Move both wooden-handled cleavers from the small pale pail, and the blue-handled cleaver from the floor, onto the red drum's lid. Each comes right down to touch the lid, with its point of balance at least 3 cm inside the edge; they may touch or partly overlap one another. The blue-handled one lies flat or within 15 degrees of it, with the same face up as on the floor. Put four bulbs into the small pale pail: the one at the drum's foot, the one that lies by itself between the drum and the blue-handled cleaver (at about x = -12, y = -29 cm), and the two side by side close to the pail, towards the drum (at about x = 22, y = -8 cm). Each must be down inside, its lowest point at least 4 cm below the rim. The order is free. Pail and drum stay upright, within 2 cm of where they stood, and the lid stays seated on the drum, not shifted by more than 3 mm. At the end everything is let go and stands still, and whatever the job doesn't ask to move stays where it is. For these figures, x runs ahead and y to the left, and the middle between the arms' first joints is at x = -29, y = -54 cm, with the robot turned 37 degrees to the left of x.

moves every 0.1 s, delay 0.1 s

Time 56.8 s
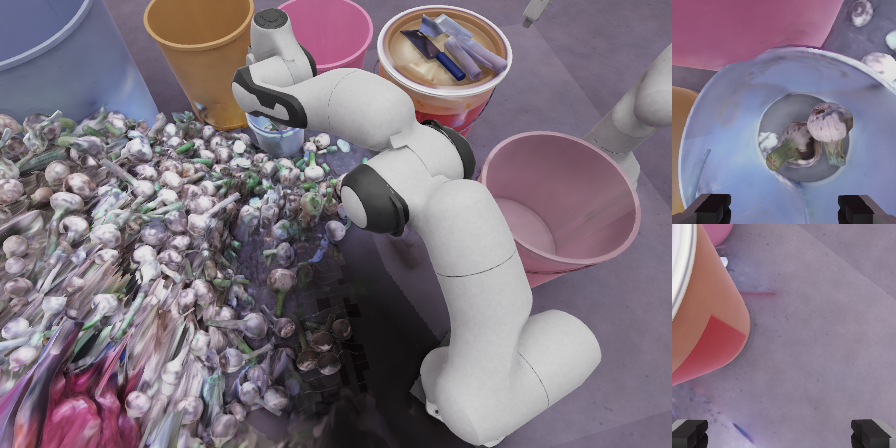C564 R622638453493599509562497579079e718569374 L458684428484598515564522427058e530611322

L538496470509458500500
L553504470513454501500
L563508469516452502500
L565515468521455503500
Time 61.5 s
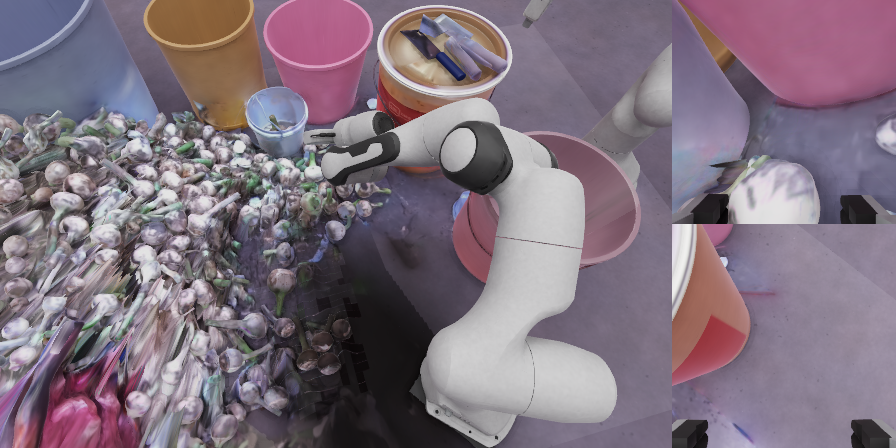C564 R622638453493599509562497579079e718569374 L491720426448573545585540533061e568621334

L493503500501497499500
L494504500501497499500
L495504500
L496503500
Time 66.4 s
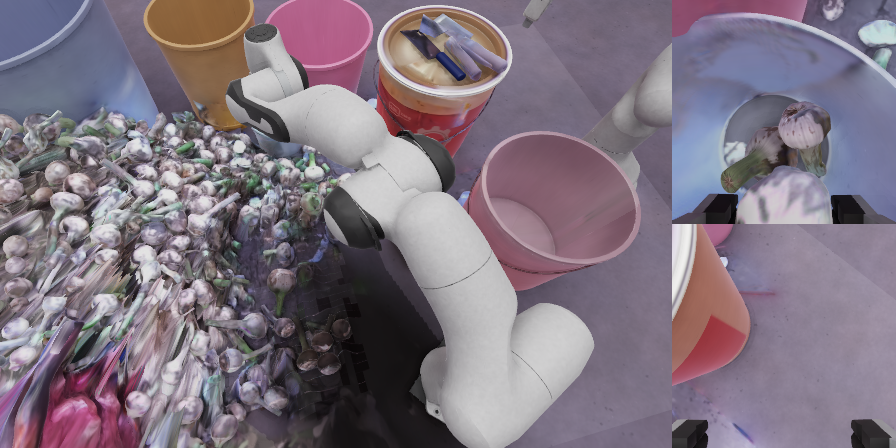C564 R622638453493599509562497579079e718569374 L458697425496600508556509418050e521620320

L509498514501508502490
L509496514501507502490
L509495513501507502490
L510495513501507502490
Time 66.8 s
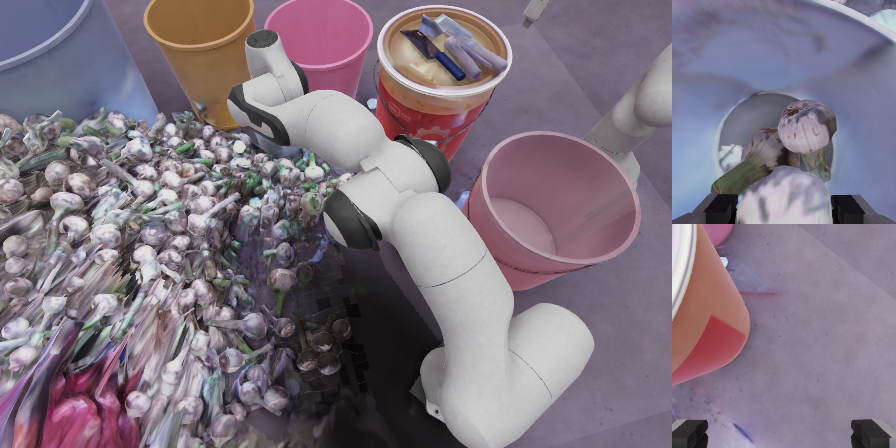C564 R622638453493599509562497579079e718569374 L458700426496600508555509417050e520623321

L510493513501507502490
L510491513501508502490
L510491513501508503490
L511491512501507503490
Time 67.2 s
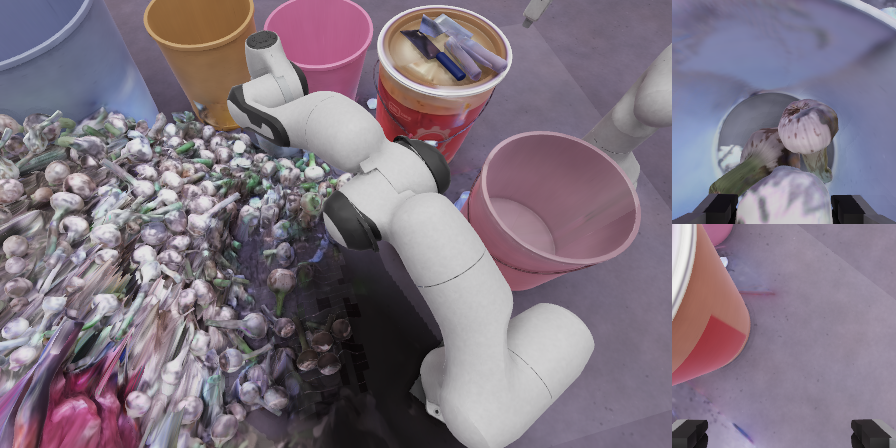C564 R622638453493599509562497579079e718569374 L458700426496600508555509417050e521624321

L511491512501507502490
L509492511502506502490
L506493508501504502490
L501496504
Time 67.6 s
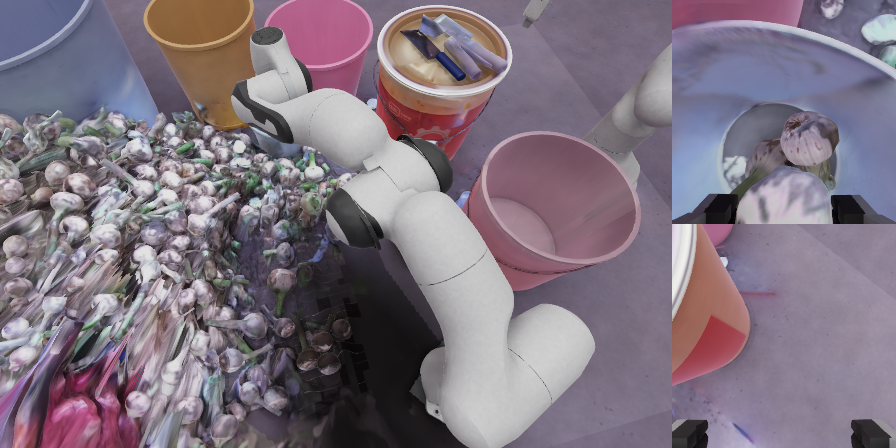C564 R622638453493599509562497579079e718569374 L461699429494599509550510414050e522624322

L499498500
L497499498
L498500498
L498500498
L498500498
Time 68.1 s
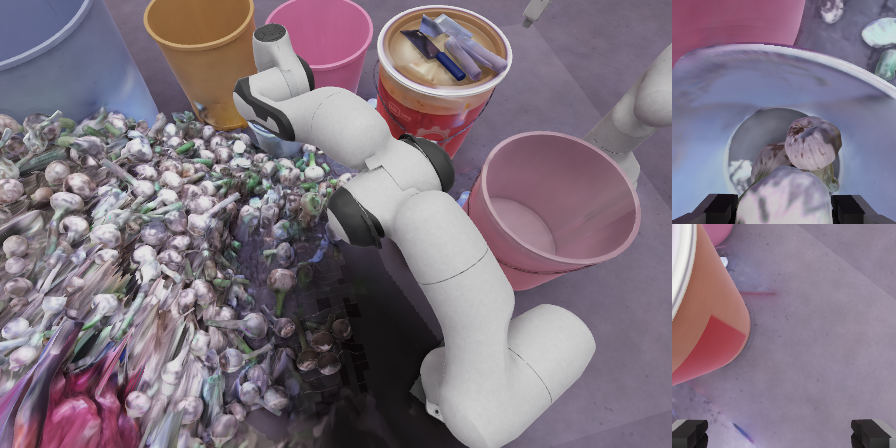C564 R622638453493599509562497579079e718569374 L461698429494599509550511414050e522624322

L499500498
hold
hold
hold
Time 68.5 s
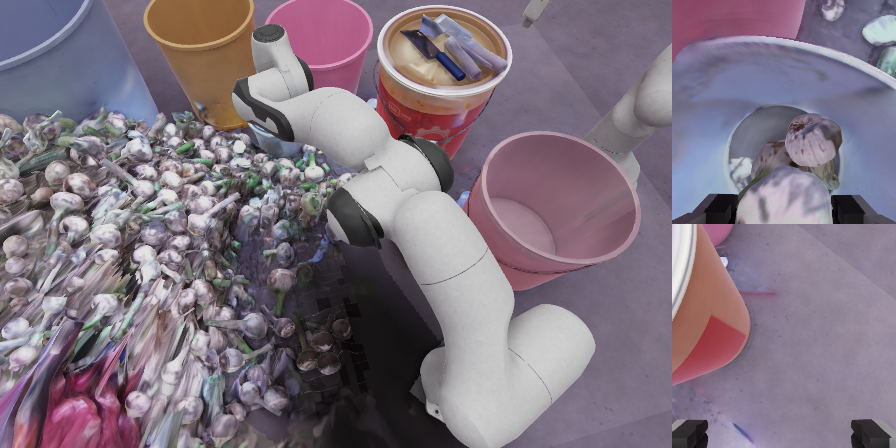C564 R622638453493599509562497579079e718569374 L461698429494599509550511414050e522624322

hold
L501500499500500500514
L501500499500500500513
L501499499500500500513
L501499499
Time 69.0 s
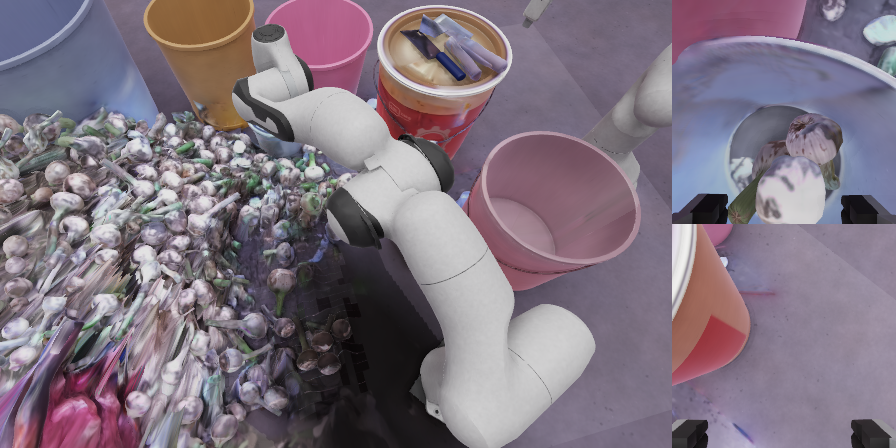C564 R622638453493599509562497579079e718569374 L460698429494599509550511414063e522624322

L500488497500499499500
L499476496501497499500
L499466494503491498500
L499459491504485496500
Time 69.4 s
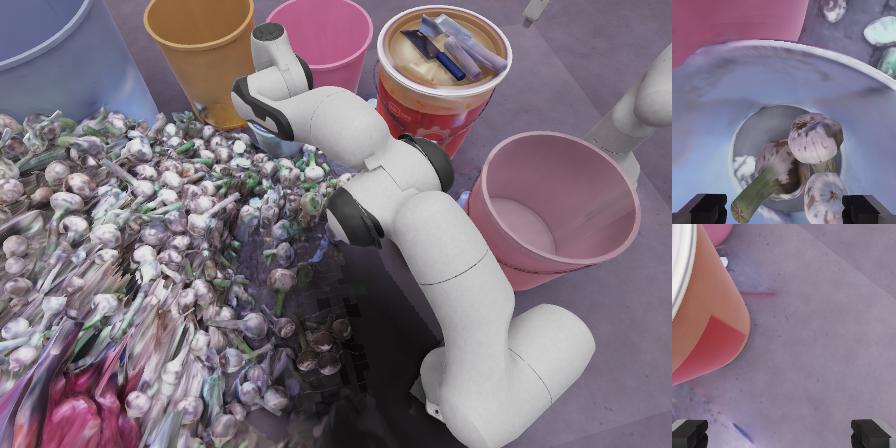C564 R622638453493599509562497579079e718569374 L460695429493599511551513415063e522621321

L504462487507474495500
L508469484509465493500
L519480479510457493500
L527489475510453494500
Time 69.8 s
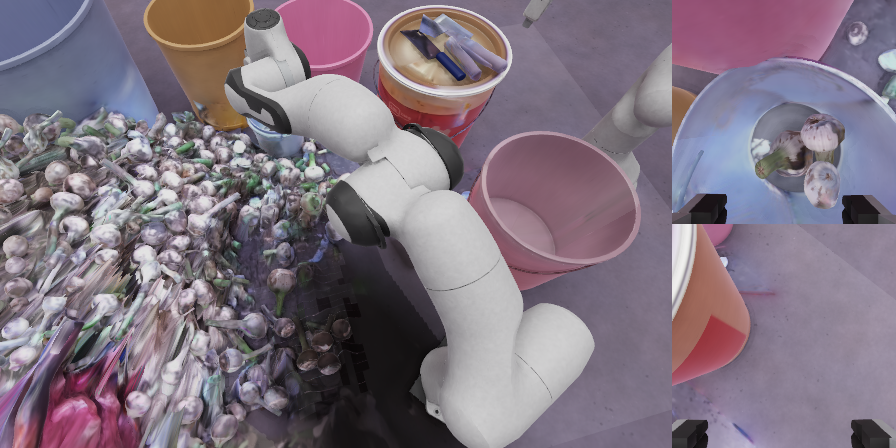C564 R622638453493599509562497579079e718569374 L459685428491598517573518434063e523611318

L544496469508449495496
L559499464507447495500
L564504459508446495500
L562507456511446495500
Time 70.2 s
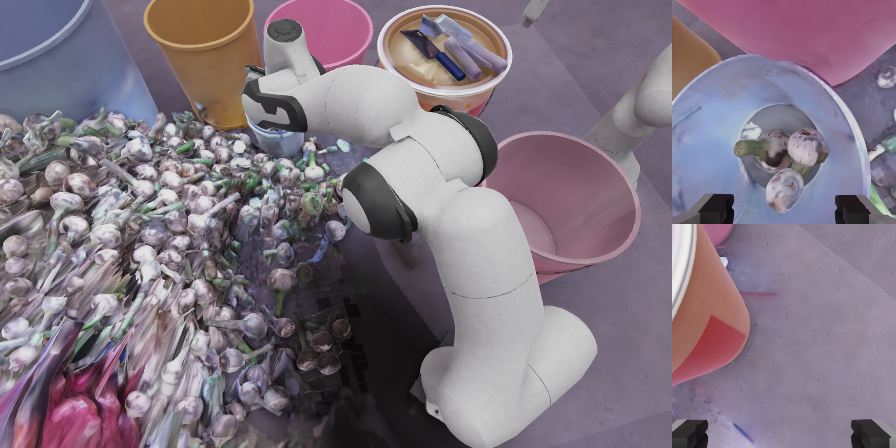C564 R622638453493599509562497579079e718569374 L470686422483597520596521480056e531597314

L549514461513450496500
L537520467514455496500
L525528480515460497500
L517534492516464498500
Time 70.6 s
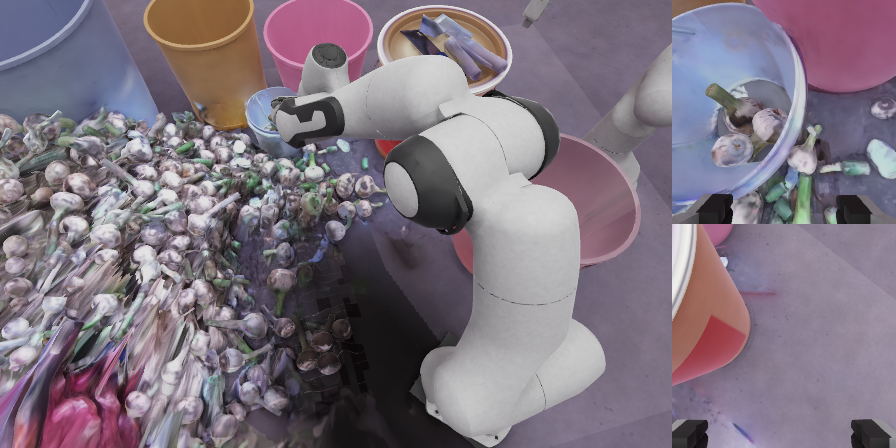C564 R622638453493599509562497579079e718569374 L482692413475594523594519527056e542588313

L511531501514472499500
L506529507511478500500
L502521509507486500500
L500513509504491500500
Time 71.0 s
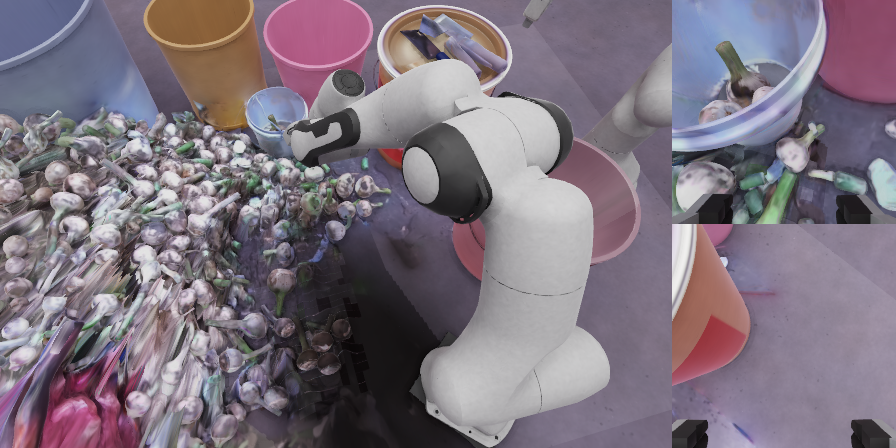C564 R622638453493599509562497579079e718569374 L485699411469591527585515550056e547590316

L499506509503494499500
L498502509502495499500
L499501509502496499500
L500502509502496499500
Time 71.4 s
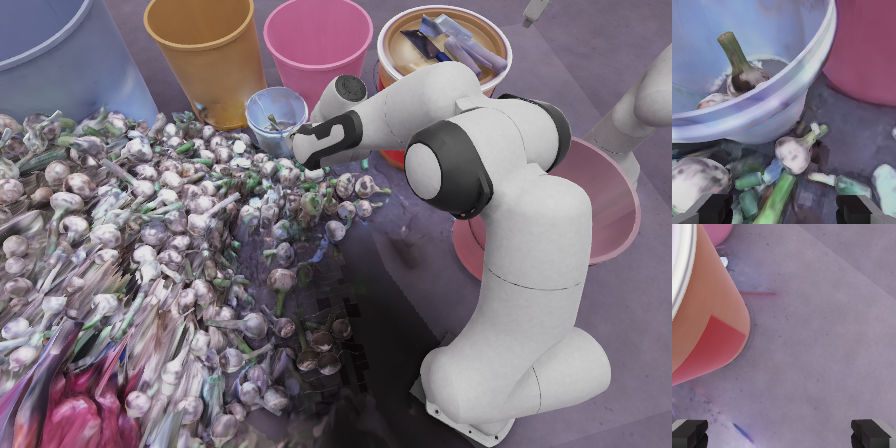C564 R622638453493599509562497579079e718569374 L485700411468591527584514552056e548591318

L500502509501497500500
L500503507
L499504505
L499504503
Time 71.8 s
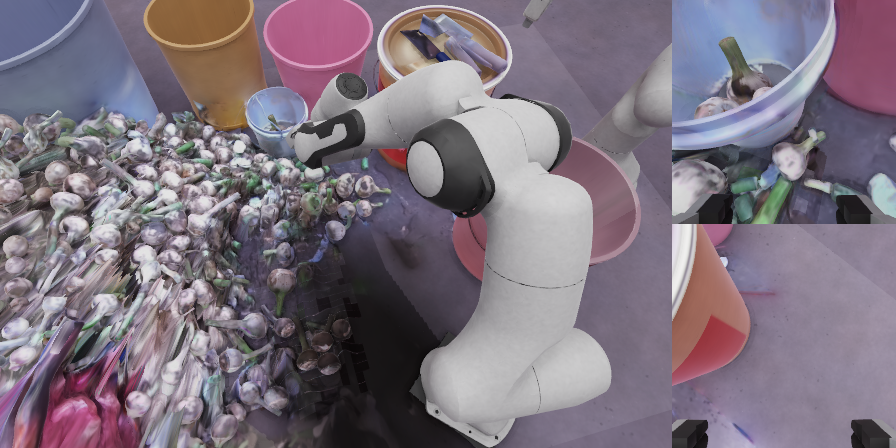C564 R622638453493599509562497579079e718569374 L486700413467590528583513555056e549592318

L498503500
L499500499
L499499498
L500498498
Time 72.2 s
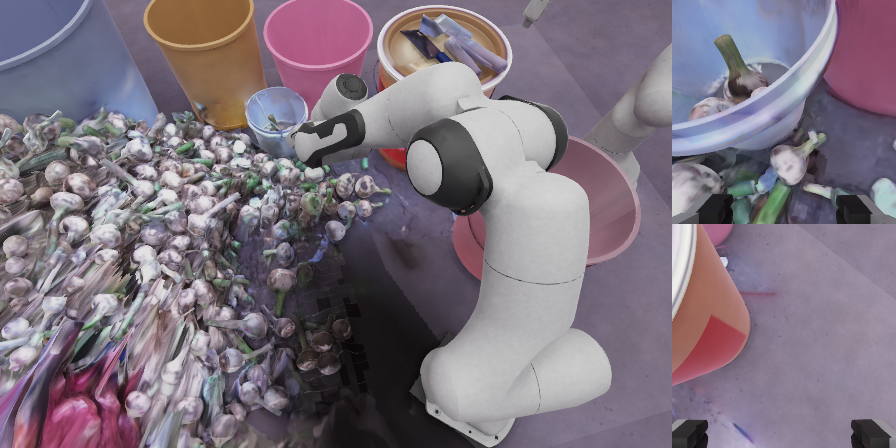C564 R622638453493599509562497579079e718569374 L485702414467590527583514555056e549593319

L501498499
L501498499
L501498499
L501498499
L501498499
L501498498
L500510500
L499522502
L497534505
L494544508501499499500
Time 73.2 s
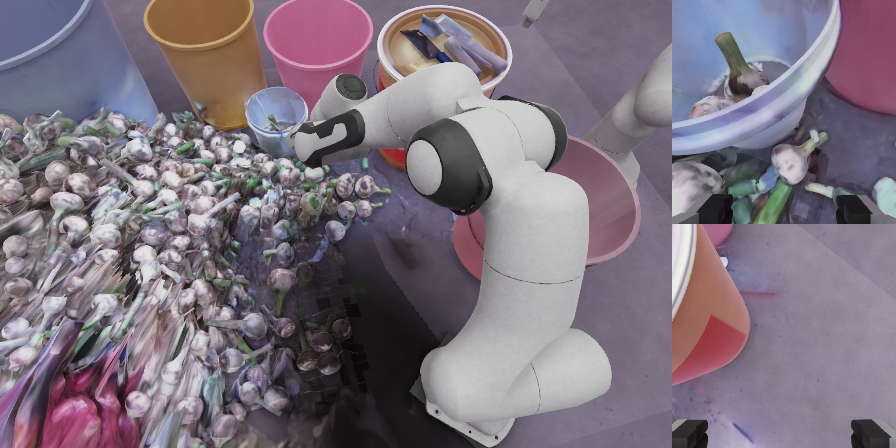C564 R622638453493599509562497579079e718569374 L485704413467591526583514555056e548595320

L490544515502500499500
L485539520503502500500
L485532520503503500500
L486527518503503501500
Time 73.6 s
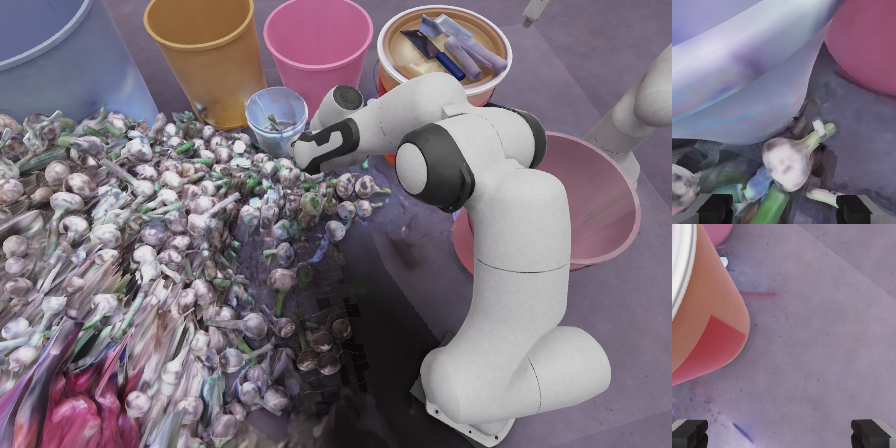C564 R622638453493599509562497579079e718569374 L483714415468591525582514555056e546602324

L489521515503503501500
L492518512502503501500
L495515510502503500500
L496513508502503500500
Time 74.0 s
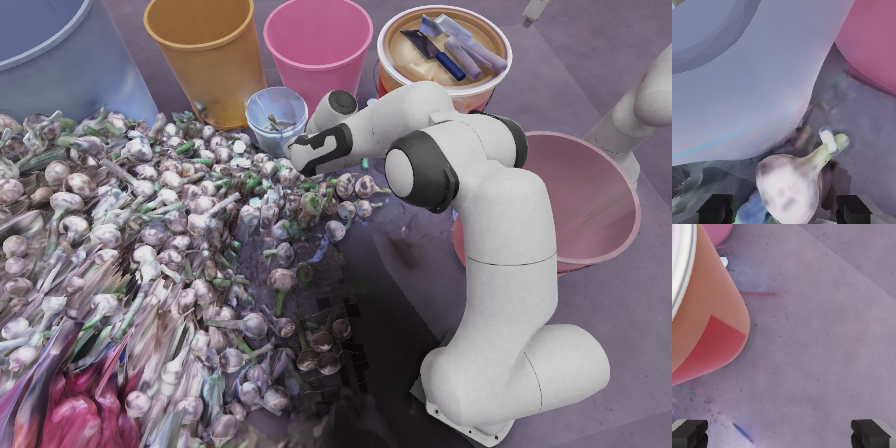C564 R622638453493599509562497579079e718569374 L481719418467591526582514555056e544607326

L497510507502503500500
L496508506502503500500
L497506505502503500500
L497506505502503500500
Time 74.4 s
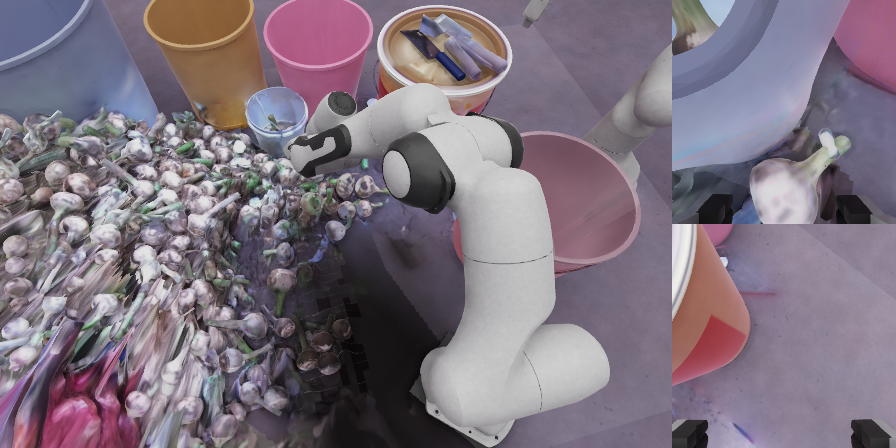C564 R622638453493599509562497579079e718569374 L481720418468591526583514555056e543608327

L497506504502502500500
L497506504502502500500
L497506504
L498505503
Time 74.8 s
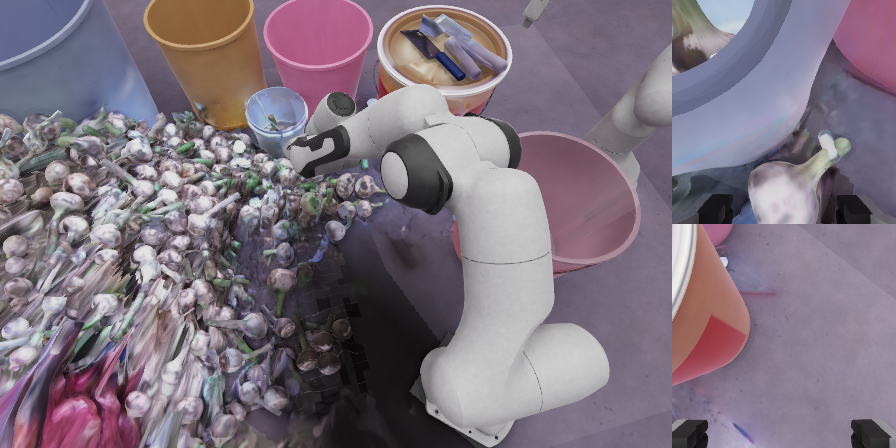C564 R622638453493599509562497579079e718569374 L480720419468591527583513554056e543609327

L499503502501501501461
L500500502500501501461
L501499501500500500475
L502498500500500500480
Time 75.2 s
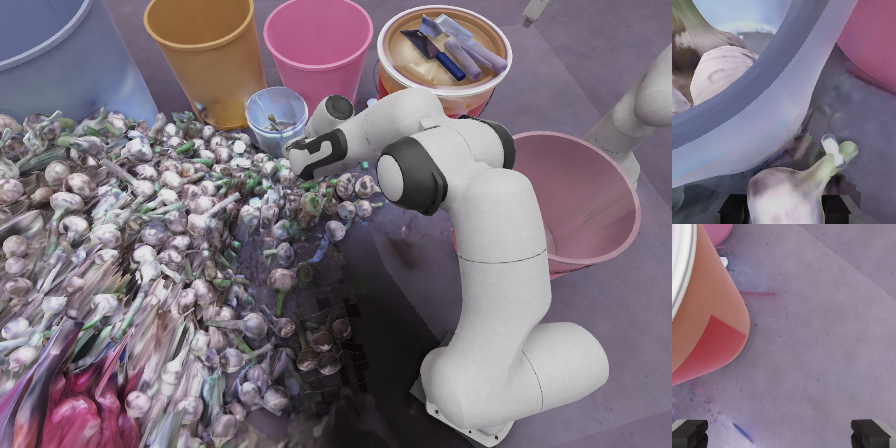C564 R622638453493599509562497579079e718569374 L480721419468590528584513553038e542610327

L502498500500500500480
L501498499500500500480
L501498499
L501498499
L501498499
L501498499
L501498499
L501498499
L501499499
L500499498
L500499498
L500499498
L500499498
L500499498
L500499498
L502492496
L504485493499500500490
L510474485497503498490
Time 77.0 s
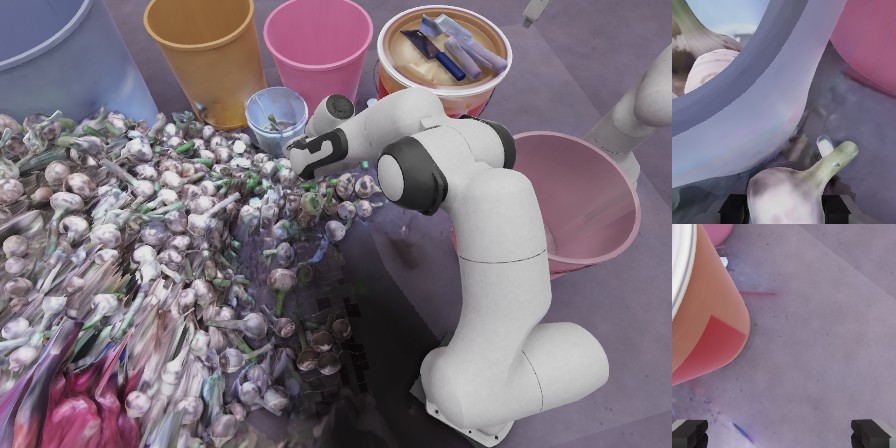C564 R622638453493599509562497579079e718569374 L480721420468590529584513553038e542608326

L516464477495505497490
L521453467490511494490
L525445461487517492490
L518438466485524492490
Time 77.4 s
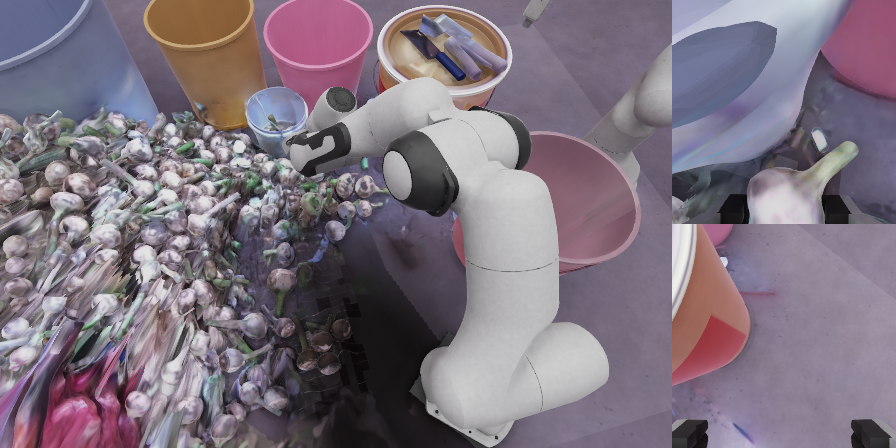C564 R622638453493599509562497579079e718569374 L484710415473593526588514545038e542599321

L508434473485529494490
L491433487485533498490
L479436499486536502490
L467447512489536505490
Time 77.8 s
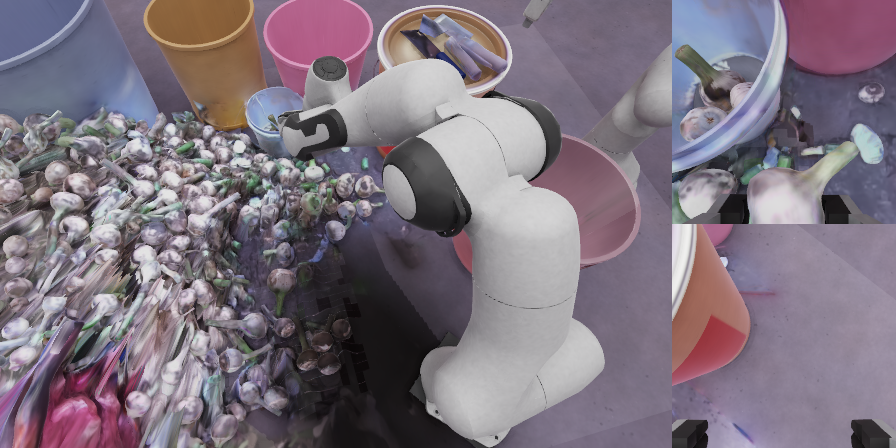C564 R622638453493599509562497579079e718569374 L485690409485597519598513513038e539587310

L458458523491536507490
L448475532493536509490
L441489538494537510490
L439505541493538510490
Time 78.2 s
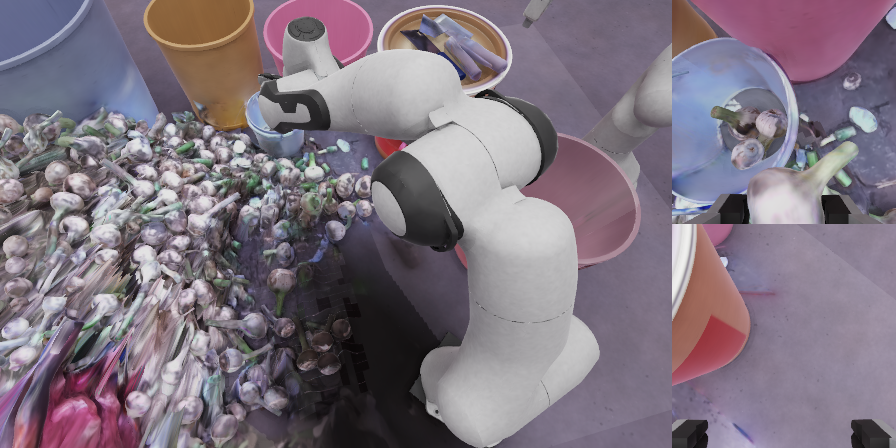C564 R622638453493599509562497579079e718569374 L474676414486597518595519474038e534587308

L441516541493540509490
L451522536490542507490
L460524531487544505490
L471526523486539505490
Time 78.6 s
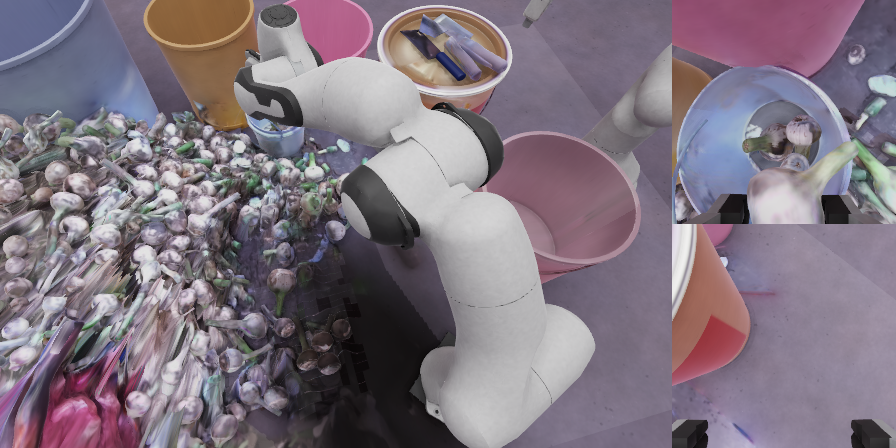C564 R622638453493599509562497579079e718569374 L463679422488598516572520433038e526599313

L478527518487535506490
L483531513490525506490
L486534508492518505490
L488532505494510505490
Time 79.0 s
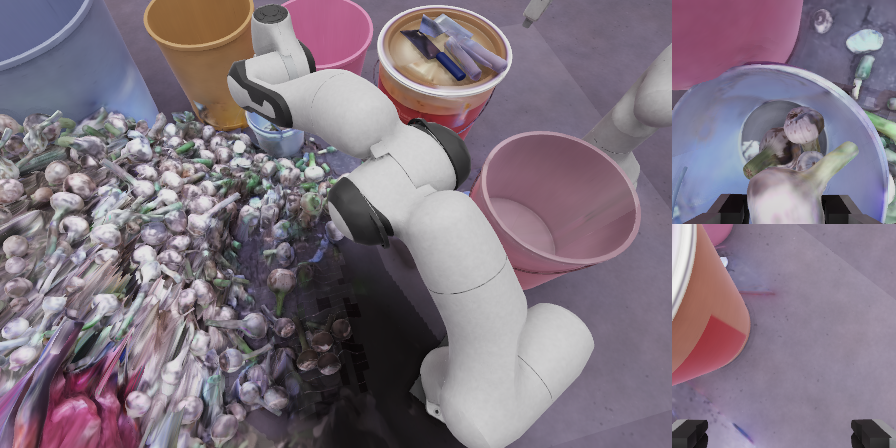C564 R622638453493599509562497579079e718569374 L461687426489599509546513412038e523612318

L488529503495505504490
L488523502497502504490
L487518501498500504490
L487514501498500504490
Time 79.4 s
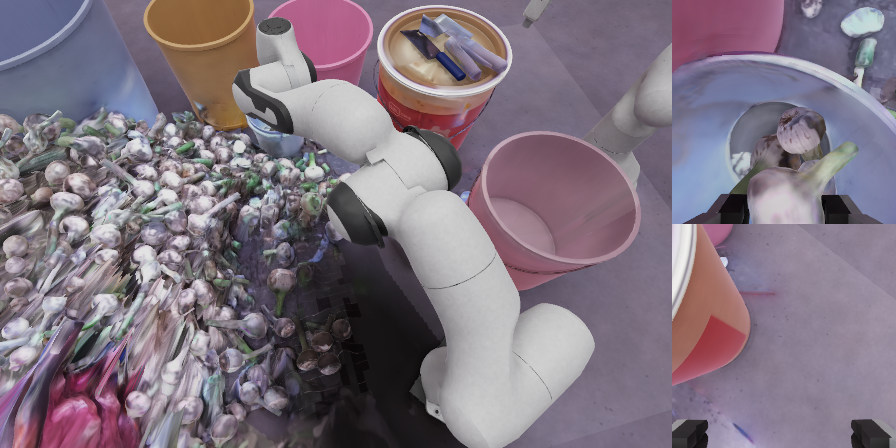C564 R622638453493599509562497579079e718569374 L461695427490599507541510409038e522617320

L486511501499499504490
L486510502499499504490
L486509502500499504490
L486508502500499504490
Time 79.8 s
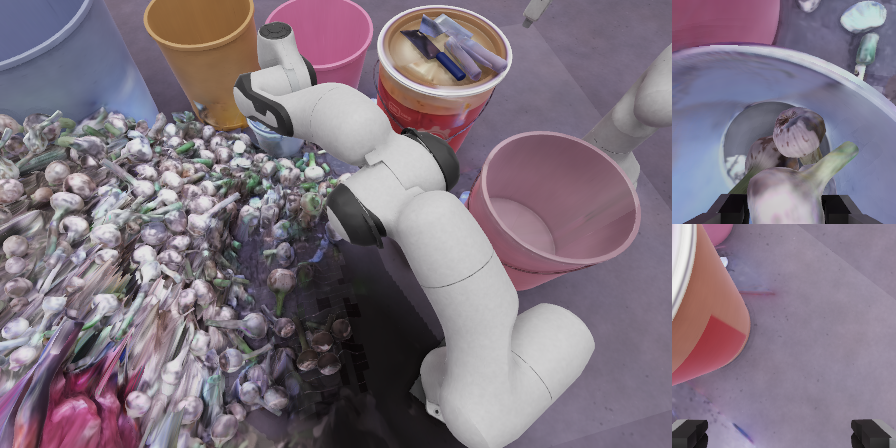C564 R622638453493599509562497579079e718569374 L461697427490599506541510409038e522619321

L487506502500499504490
L487505502500499504490
L486504502500499504490
L486504502500499504490
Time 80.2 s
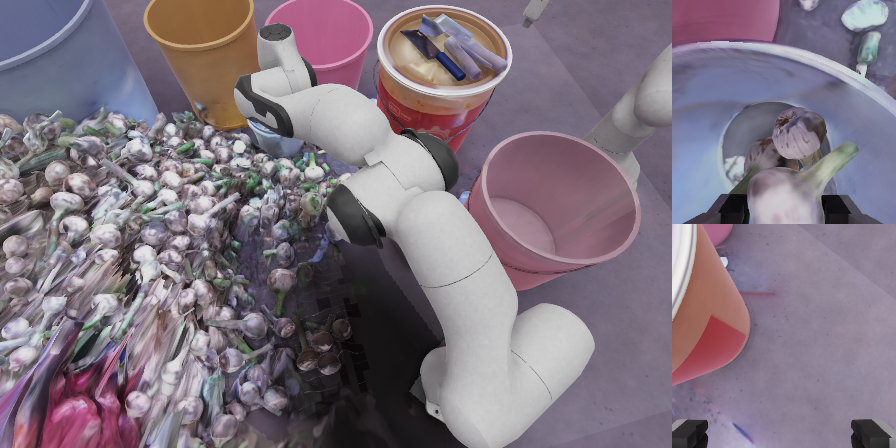C564 R622638453493599509562497579079e718569374 L461697427489599506540510409038e522620321

L488504502500499504490
L491502502500498502490
L494500501
L497498501
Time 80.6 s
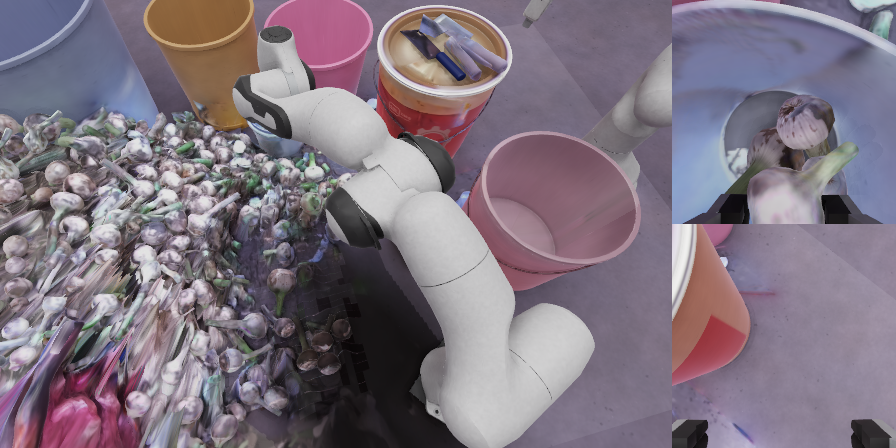C564 R622638453493599509562497579079e718569374 L458699427486599506540511409038e521622321

L500497500
L502497499
L503498498
L503499498
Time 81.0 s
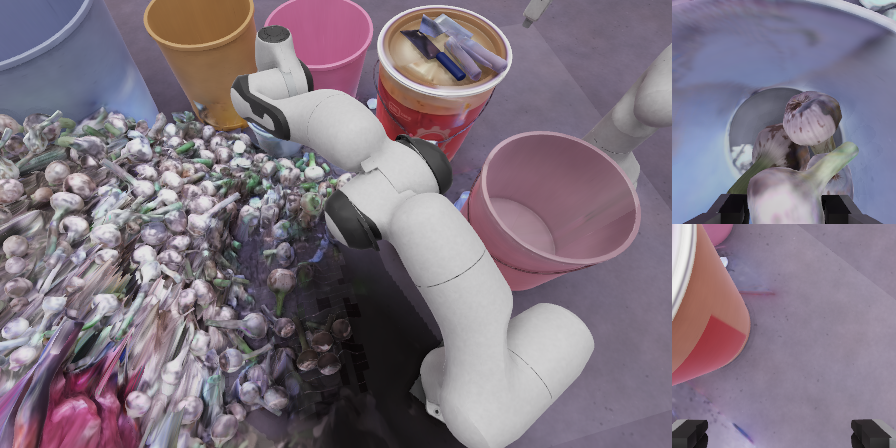C564 R622638453493599509562497579079e718569374 L458698428486599506541511410038e521624321

L502500498
L502499498
L501499498
L501499499
L501499499
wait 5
L501499499500500500514
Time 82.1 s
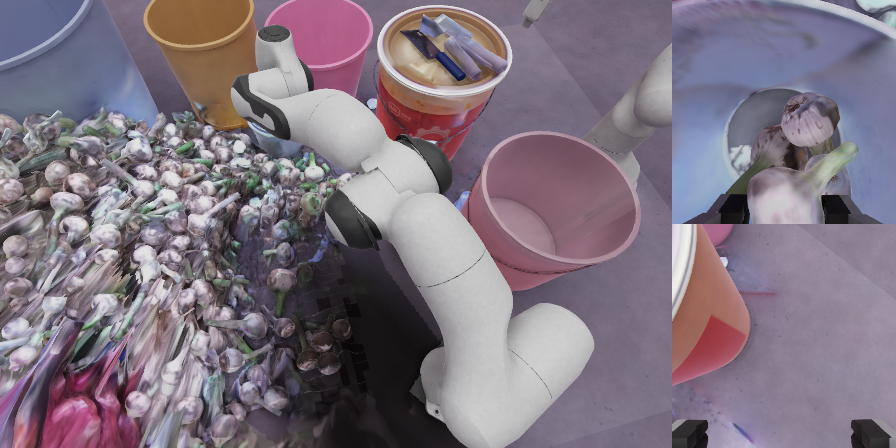C564 R622638453493599509562497579079e718569374 L458698427487599506542511410038e521624321

L501498499500500500513
L501498499500500500513
L501497498
L500488498500499499507
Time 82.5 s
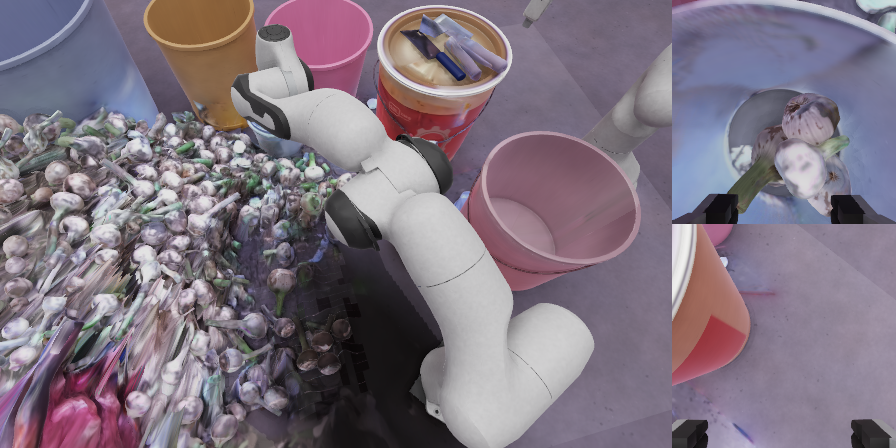C564 R622638453493599509562497579079e718569374 L458698427486599506541511410050e521623321

L499479497501498498507
L499469497505494493513
L499463496509489488509
L503463495514484481512
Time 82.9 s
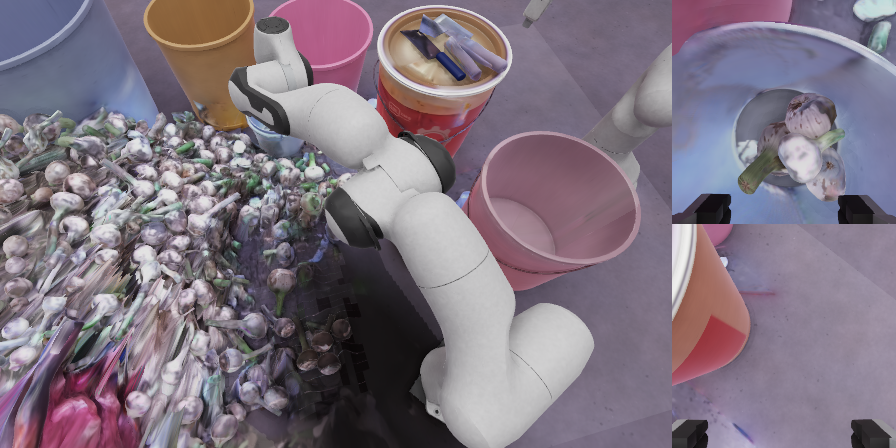C564 R622638453493599509562497579079e718569374 L458691428488599508545513412063e520619319

L506466493518481476508
L510471491515485480511
L513475489511490485507
L517472485501500497508
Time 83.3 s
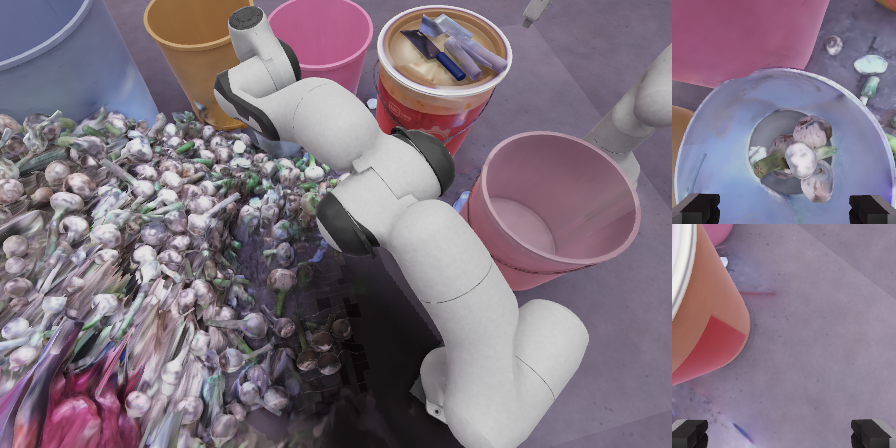C564 R622638453493599509562497579079e718569374 L458681426503598520560514421073e518610314

L521467483493509506505
L518463482489514513500
L513461479486518518500
L503467479488515516500
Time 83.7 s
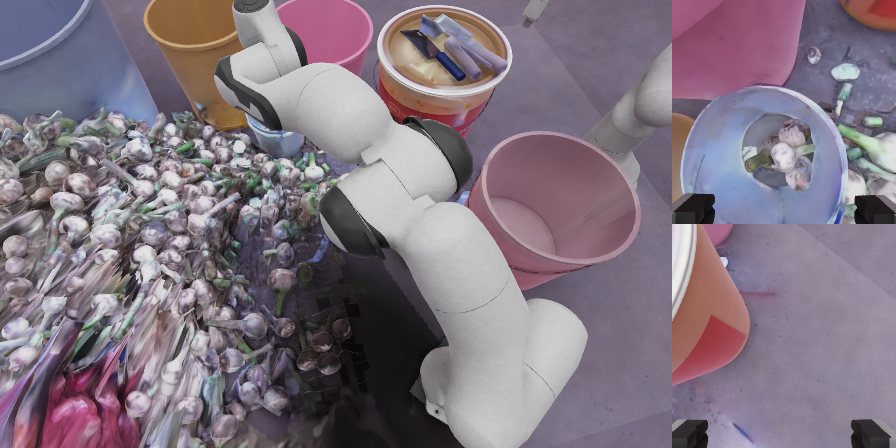C564 R622638453493599509562497579079e718569374 L464670422496599512551512415076e521601311

L496474480492511513500
L493487485495507507500
L492497490498504504500
L493503494499503502500
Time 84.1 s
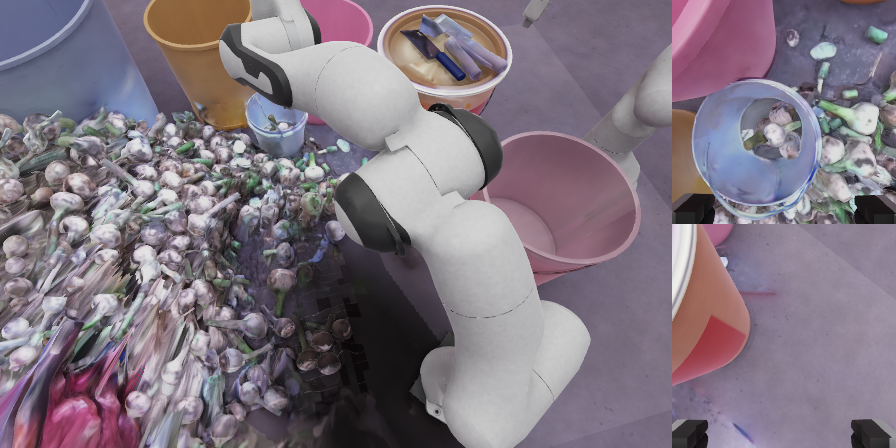C564 R622638453493599509562497579079e718569374 L464663417487599506543511411076e525594309

L495505497
L496503499
L496502500
L496500501
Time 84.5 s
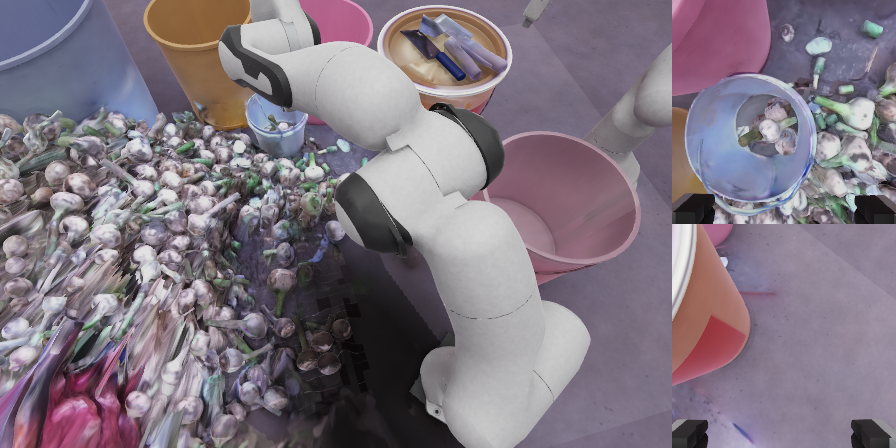C564 R622638453493599509562497579079e718569374 L464664416487599505542510410076e525594309

L497500501
hold
hold
hold
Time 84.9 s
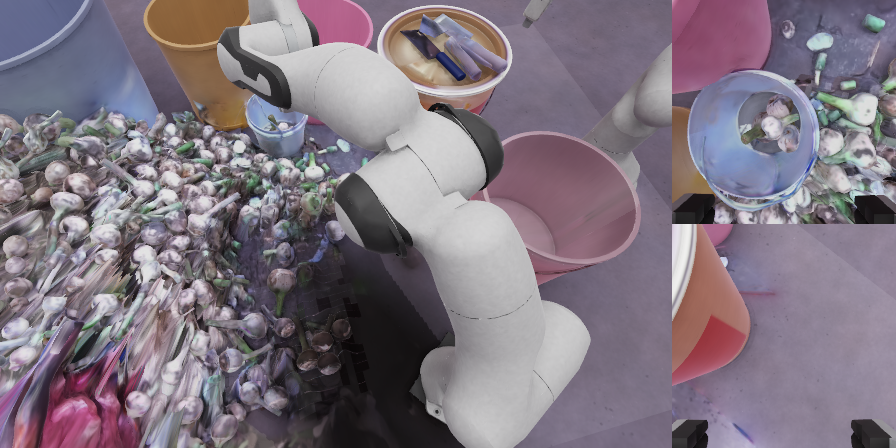C564 R622638453493599509562497579079e718569374 L463664416486599506541511410076e525594309

hold
hold
hold
hold
